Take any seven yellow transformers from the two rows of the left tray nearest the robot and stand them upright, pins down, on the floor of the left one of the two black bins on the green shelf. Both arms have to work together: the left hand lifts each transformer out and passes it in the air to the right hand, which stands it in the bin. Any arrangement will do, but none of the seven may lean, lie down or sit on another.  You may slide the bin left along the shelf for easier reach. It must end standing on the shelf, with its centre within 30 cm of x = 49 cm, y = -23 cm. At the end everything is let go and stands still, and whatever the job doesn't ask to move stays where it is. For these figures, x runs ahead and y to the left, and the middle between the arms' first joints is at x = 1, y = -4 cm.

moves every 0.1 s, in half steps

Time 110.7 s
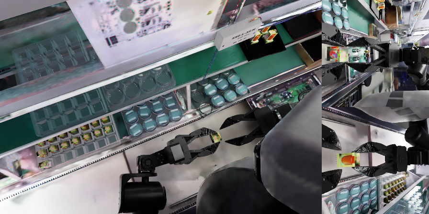C574 R553666270423560479470495595040e680602254 L548663268593522531530505405031e487648162

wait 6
R492506497 L506498502498502499490
R484512497 L514498503
R481516493 L516494503
R483516494 L516492503
R491508495498500499478 L509492505
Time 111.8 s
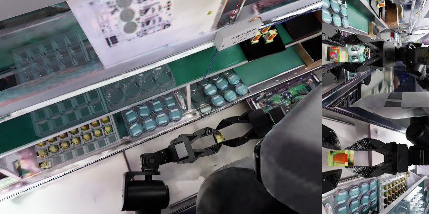C574 R550669269423560479470495595038e679601263 L551663269593522529529504404031e487649163

R497502497498500499478 L503496503
R500500500500500500483 L501498503
R500498500500500500489
R500498500500500500488
R500498500500500500488
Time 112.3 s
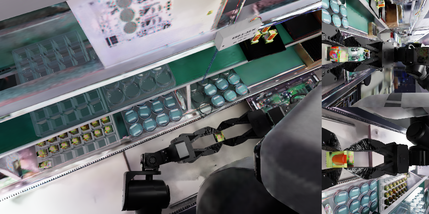C574 R550670269423561479470495595031e678600264 L551663269593522530530504405031e487649163

L500496500500502500514
L498496499500502500512
L492490497500500500510
L489488496
Re499492508 L487488495
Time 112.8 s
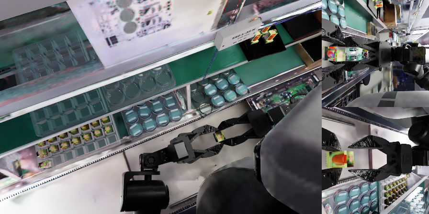C574 R550670269423561479470495595031e678600264 L550660269593521529529504404041e487649163

Re499490510 L486492497
L486492497
L489494496
L491496497
R499494502 L491488497
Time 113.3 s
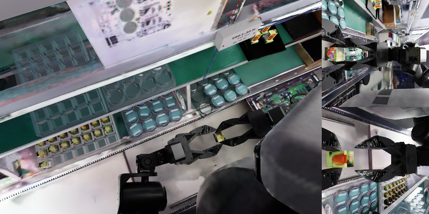C574 R550669269423561479470495595031e678600264 L548657268593522529529504404041e486648162

R499488502 L489478496
R498482499 L488474498
R499484497 L490482499
R498492499 L494492500
R500498500 L496500501
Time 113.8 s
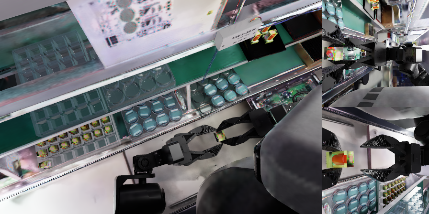C574 R549667269423561479470495595031e679600263 L547653267593522529529504404041e485648162

L496502501
L496502501
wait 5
L495508502e497500501
L477526511497496503500e493500502
L451552523492488506500e487498502
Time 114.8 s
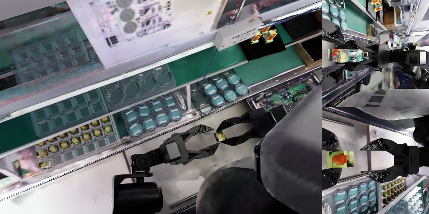C574 R549667269423561479470495595031e679600263 L543656269592523531531503405041e484648163

L422574534487482508500e482496502
L390596540482476508500e478496503
L359608543481468510500e476494502
L329614539481462512500e472492501
L301614529481458512500e468490501
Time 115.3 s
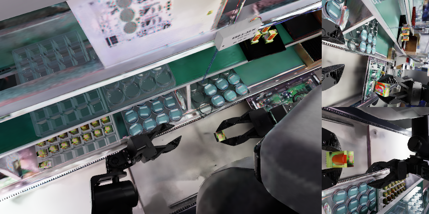C574 R549667269423561479470495595031e679600263 L511681278580536548554492416041e478646163

L273608517481452512500e465488502
L253596503483448513500e465488502
L238578485485444512500e465486502
L230560465490442511500e467486503
L230542447492442512500e468484501
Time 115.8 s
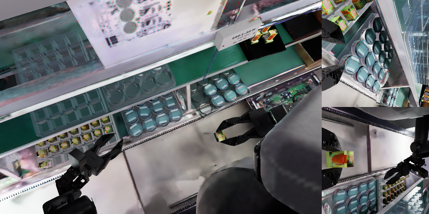C574 R549667269423561479470495595031e679600263 L448700275547549573586490451041e470643163

L240524431494442511500e468484501
L257508418499444510500e472484501
L280496409501446509500e475484499
L308488406501450509500e479486499
L341482410504458508500e481488500
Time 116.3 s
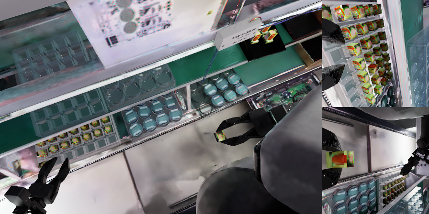C574 R549667269423561479470495595031e679600263 L394700255506552585600497494041e464639164

L375482422504466506500e485490501
L408488437502474505500e489492500
L447490464501484503500e494496500
L478496484499494502500e498498499
L493500495
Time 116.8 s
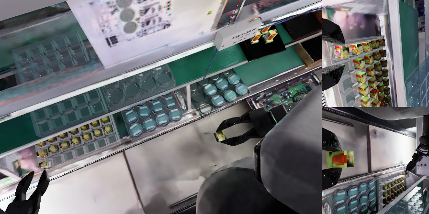C574 R549667269423561479470495595031e679600262 L378698244492550586600500510041e462638164

hold
hold
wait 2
R498498516501506503490e501506490
R492494563506524506490e504516472
R494490625511548512490e504532448
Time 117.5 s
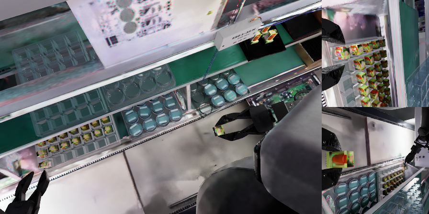C574 R549666274421559485477493597031e679601260 L377698244492550586600500510041e462638164

R508482679514566515490e498548427
R537474717514582520490e490562414
R574466734515592522490e478574407
R612470727511598523490e464580404
R645478702508598524490e449584410
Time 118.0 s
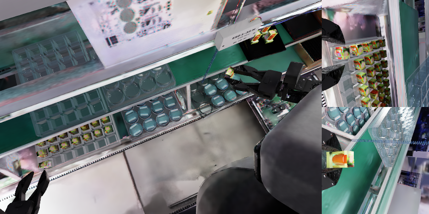C574 R566660332430542558558485580031e674619237 L377698244492550586600500510041e462638164

R662490666504592525490e440582419
R663506622500584523490e435574432
R644516583497570520490e437562446
R610520548496552518490e448546462
R567512526497532509490e467528480
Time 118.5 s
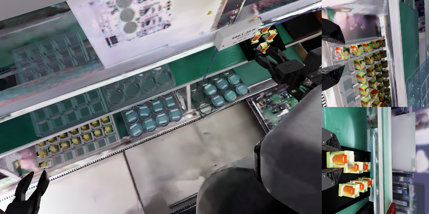C574 R601663355471535589595498531031e660634222 L377698244492550586600500510041e462638164

R526504511499512504490e485512495
R504496506
hold
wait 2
R501500504 L498510506500490500500
R497504508 L496520511500482500500
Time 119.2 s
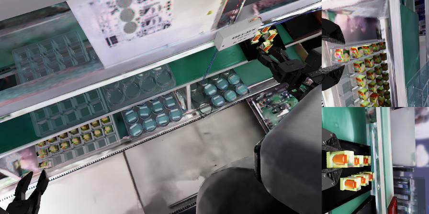C574 R603663357474534590596500528031e659635221 L376699245487551585599501515041e462639164

R497504508 L504522514503482499500
R495506507 L504518512503492499500
R497506509 L504516512
R495510515 L500514513
R493512519 L499514515
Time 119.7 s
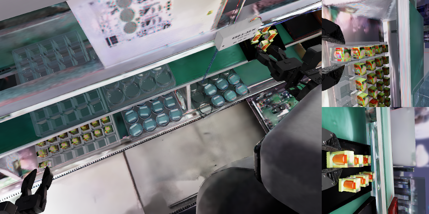C574 R602664360474534590596500528031e658637224 L376704247482550585598500520041e465642166

R495516515 L498512518
R496516511 L498512518
R496516505 L498510518500500500494
R496510501 L498510516500500500494
R496506499500500500514 L499506510500500500478
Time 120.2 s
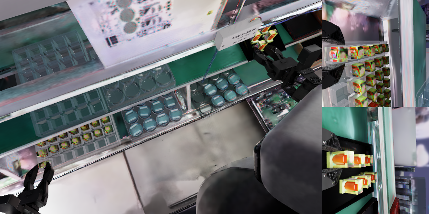C574 R601667361474534590596500528031e657638226 L376706251482550585598500520035e464643169

R498502499500500500511 L501502503500500500480
R500502500500500500509 L500500500500500500486
L500500500500500500488
L500500500500500500488
L500500500500500500488
hold
R499500496 L500488500
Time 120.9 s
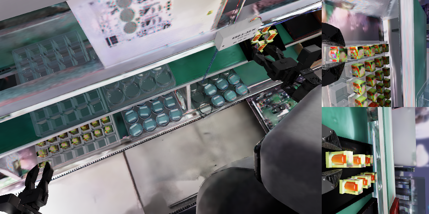C574 R601667361474534590596500528040e657638226 L376706252482550585598500520031e463643169

R501498492 L500476500
R501498490 L500466500
R503498492 L500474500
R503496492 L498474499
R504492489 L498472499
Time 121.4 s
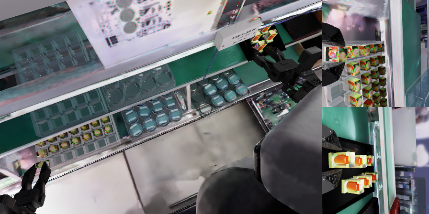C574 R601667360474534590596500528040e658638224 L376701252482550585598500520031e464641166

R505492487 L497466501
R505494487 L497466501
R505494487 L498468499
R504492489 L498470499
R503494491 L500474500
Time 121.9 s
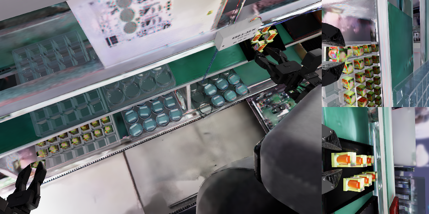C574 R603666357474534590596499528040e658636221 L376694252482550585598500520031e464640164

R503494491 L500476500
R503496491 L498478499
R501496492 L498480499
R500498494 L497486501
R503488491 L500482500
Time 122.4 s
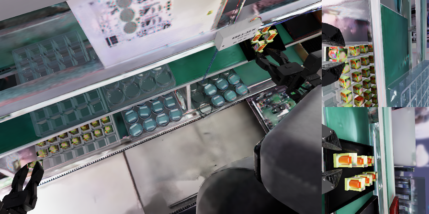C574 R603665355474534590596500528040e658635219 L376690252482550585598500520031e464639162

R505478485 L500476500
R507476481 L498470499
R507476479 L497472501
R506484483 L499478502
R503492492 L500486500
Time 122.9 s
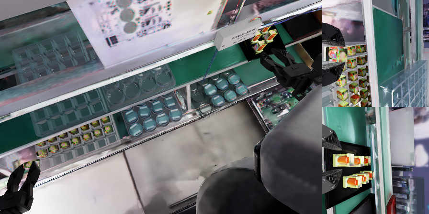C574 R604660351474534590596500528040e659632215 L376684252482550585598500520031e464637161

L500494500
hold
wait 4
L515502512498506499490e499500502
L561512543499520497490e503504503
L629522584497538497490e510512508
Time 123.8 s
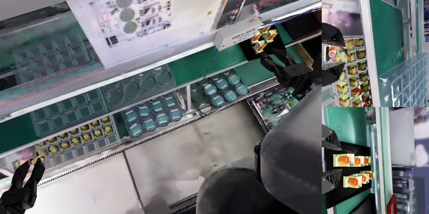C574 R604660351474534590596500528040e659631215 L380685255487551585599500515031e464637161

L698528617497556497490e518520510
L760522629499572496490e522526514
L809510621502582494490e526528518
L698500570504550495490e518518510
L715484553508554496490e519518511
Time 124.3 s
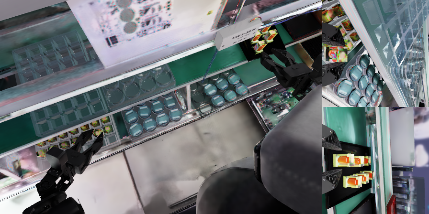C574 R604660351474534590596500528040e659631215 L441689281537551578591498458031e470643164

L787466541510574497490e526524516
L725464531510556495490e521518514
L710450507512552496490e521518512
L755428480518568498490e526520516
L695436484517550495490e521516512
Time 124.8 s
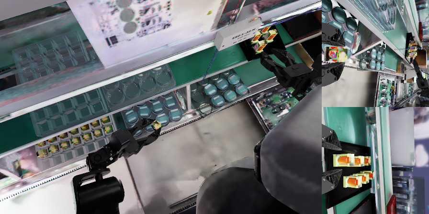C574 R604660351474534590596500528040e659631215 L501677284574543552556503417031e475647167

L663434471517544495490e519514511
L681420450520552498490e523516512
L690400438525554496490e527516514
L632420445518538496490e520512509
L577450464512524496490e513506505
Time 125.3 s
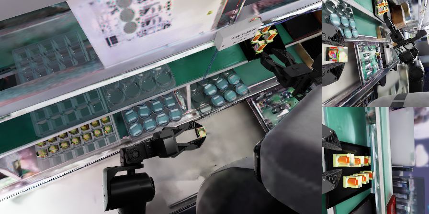C574 R604660351474534590596500528040e659631215 L537659272589536527523516404031e480650169

L531480485505510498490e506504502
L508496496
hold
hold
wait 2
R486496497501494498500e505496504
